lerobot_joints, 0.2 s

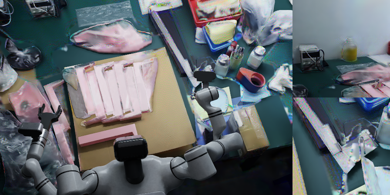R joints 23 93 -81 -90 -150 -87 203, 437 -391 142, 45 -14 -88, -28 -96 1, 9. L joints 12 -120 57 102 100 57 -121, 424 333 246, 93 -24 -28, -25 -97 -1, 66. Camera -353 13 1809, 44 -7 -90, -15 -99 0
{"right_j1.pos": 23.3, "right_j2.pos": 93.4, "right_j3.pos": -81.3, "right_j4.pos": -90.3, "right_j5.pos": -150.2, "right_j6.pos": -86.5, "right_j7.pos": 203.1, "right_grip.pos": 13, "left_j1.pos": 11.6, "left_j2.pos": -119.8, "left_j3.pos": 57.4, "left_j4.pos": 102.1, "left_j5.pos": 99.6, "left_j6.pos": 57.2, "left_j7.pos": -121.3, "left_grip.pos": 100}

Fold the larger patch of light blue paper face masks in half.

{"right_j1.pos": 20.6, "right_j2.pos": 90.8, "right_j3.pos": -79.0, "right_j4.pos": -88.1, "right_j5.pos": -147.3, "right_j6.pos": -84.1, "right_j7.pos": 199.3, "right_grip.pos": 0, "left_j1.pos": 11.6, "left_j2.pos": -119.8, "left_j3.pos": 57.4, "left_j4.pos": 102.1, "left_j5.pos": 99.6, "left_j6.pos": 57.2, "left_j7.pos": -121.3, "left_grip.pos": 100}
